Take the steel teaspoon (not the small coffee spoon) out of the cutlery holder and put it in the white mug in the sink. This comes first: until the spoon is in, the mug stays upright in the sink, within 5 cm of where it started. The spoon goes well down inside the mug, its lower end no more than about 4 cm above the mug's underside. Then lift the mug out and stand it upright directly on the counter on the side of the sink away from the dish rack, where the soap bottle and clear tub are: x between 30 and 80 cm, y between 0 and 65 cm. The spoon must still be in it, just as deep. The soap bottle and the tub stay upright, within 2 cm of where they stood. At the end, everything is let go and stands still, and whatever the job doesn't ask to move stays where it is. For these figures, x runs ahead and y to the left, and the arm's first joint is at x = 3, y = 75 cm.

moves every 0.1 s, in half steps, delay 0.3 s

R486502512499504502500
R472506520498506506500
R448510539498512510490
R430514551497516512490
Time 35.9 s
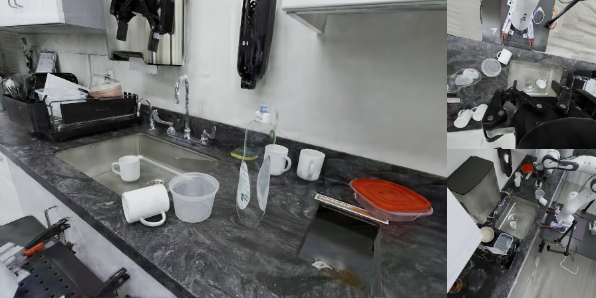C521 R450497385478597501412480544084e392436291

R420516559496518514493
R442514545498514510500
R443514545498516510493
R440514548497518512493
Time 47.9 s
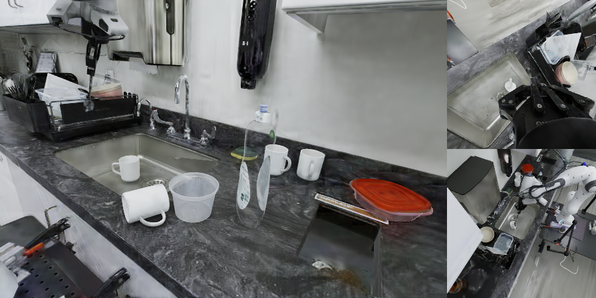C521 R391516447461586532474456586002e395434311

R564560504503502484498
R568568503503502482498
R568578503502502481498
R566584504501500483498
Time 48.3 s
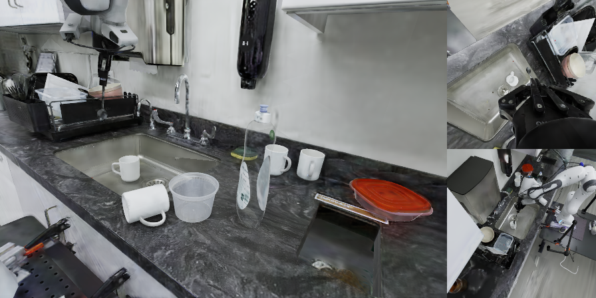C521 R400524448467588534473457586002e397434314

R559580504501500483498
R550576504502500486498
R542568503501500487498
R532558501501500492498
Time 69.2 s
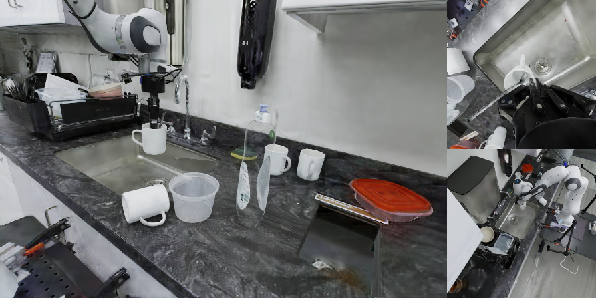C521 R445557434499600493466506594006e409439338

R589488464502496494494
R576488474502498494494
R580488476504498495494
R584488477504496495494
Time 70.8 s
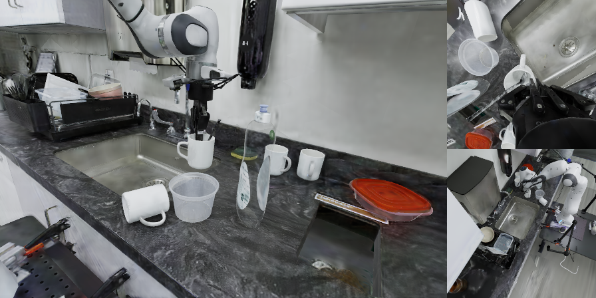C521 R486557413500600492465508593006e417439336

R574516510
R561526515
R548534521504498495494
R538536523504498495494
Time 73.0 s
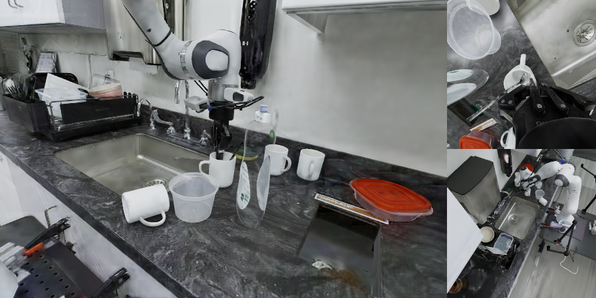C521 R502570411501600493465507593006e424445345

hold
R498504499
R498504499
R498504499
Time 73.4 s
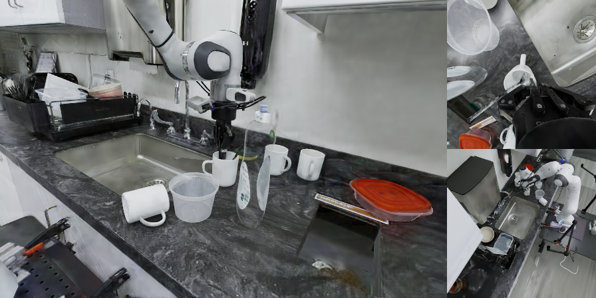C521 R504570412502600493465507593006e425446346

R498504499
R498504499
R498504499
R498504499
R498504499
R498504499
R498504499500500500526
R498504499500500500526
R498504499500500500525
R497498497500500500515
R497490497502500501507
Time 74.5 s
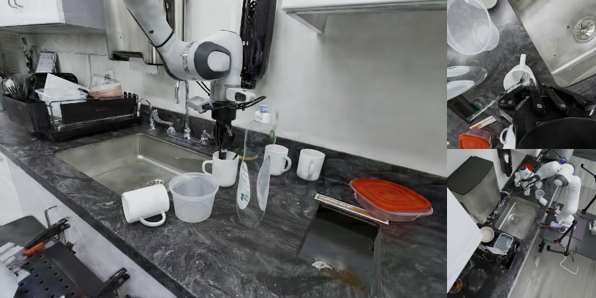C521 R504570412502600493465507593012e425446346

R499488497
R497488497
R497488497
R497488497
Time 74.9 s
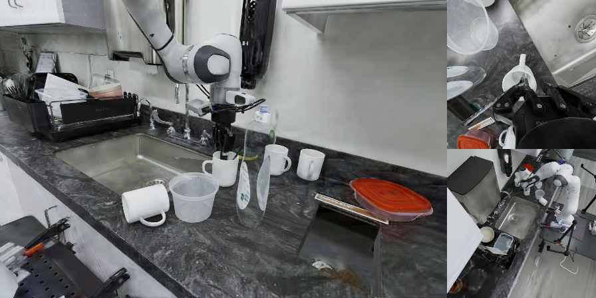C521 R504572412503600493464507593032e425447347

R495492496
R493496495
R493502495
R493490495
R495478496
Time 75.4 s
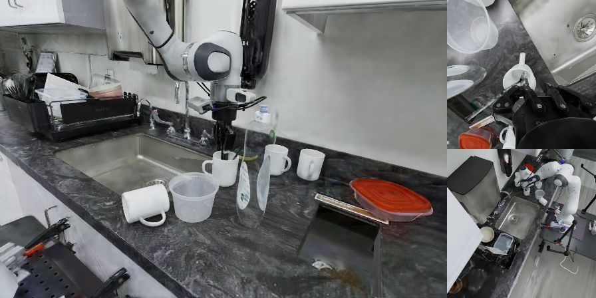C521 R504570413503600494465506593032e425446346

R497442497
R497412497
R501386498
R503374497
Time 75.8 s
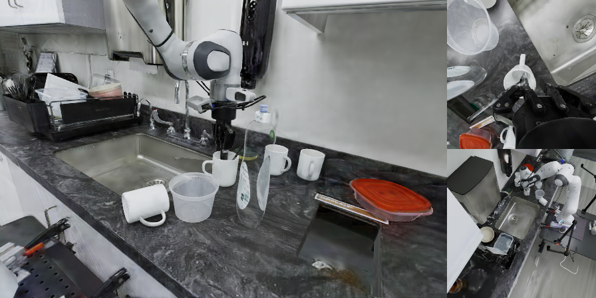C521 R503569412502600495465506593032e425445345

R507396494494498498500
R509422495493500497500
R509460495493500497500
R511484496493502497500
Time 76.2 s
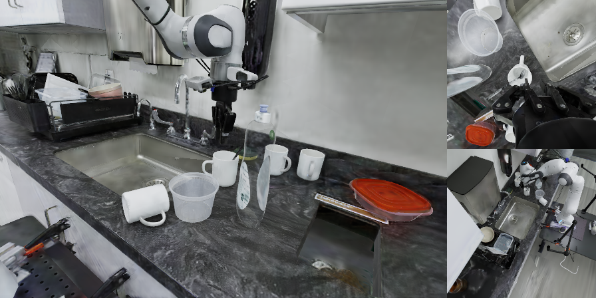C521 R502554413501600497464503593032e422442339

R512498498491502496500
R512502498491502496500
R513500499492502494500
R513500499493502495500
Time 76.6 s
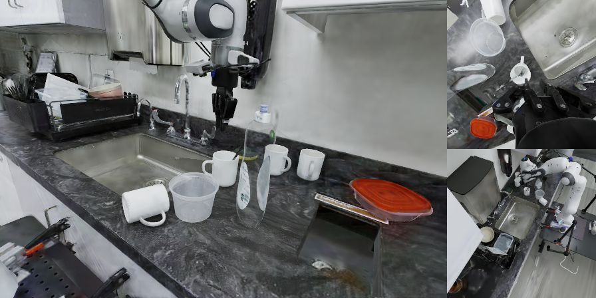C521 R502546412500600497464503593032e420440335

R512500503493502495500
R509502504
R507504503
R506504502
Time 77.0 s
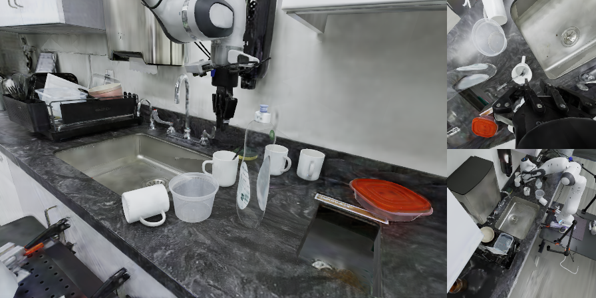C521 R502546411501600495464505593032e420440336

R504504502
hold
hold
hold
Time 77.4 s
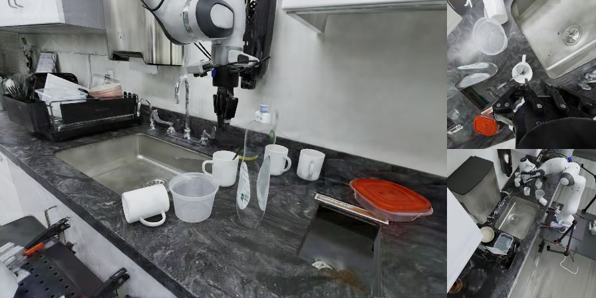C521 R503546412502600493465507593032e420441337

hold
hold
hold
hold
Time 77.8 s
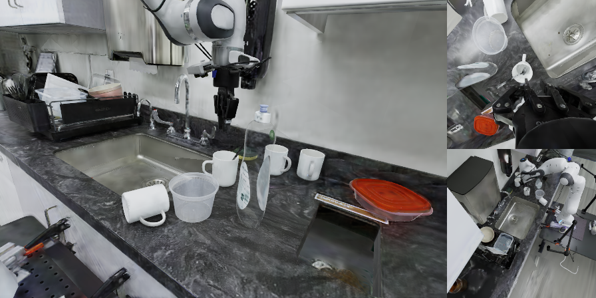C521 R504547412503600493465507593032e421441338

hold
hold
hold
hold
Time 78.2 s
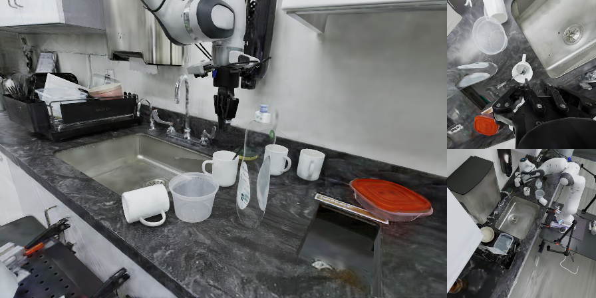C521 R504547412503600493465507593032e421441338

hold
hold
hold
hold
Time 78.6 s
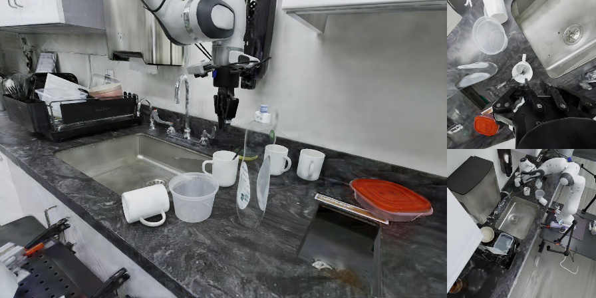C521 R504547412503600493465507593032e421441338

hold
hold
hold
hold
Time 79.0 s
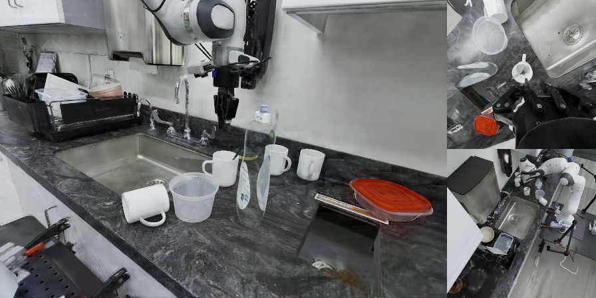C521 R504547412503600493465507593032e421441338

done
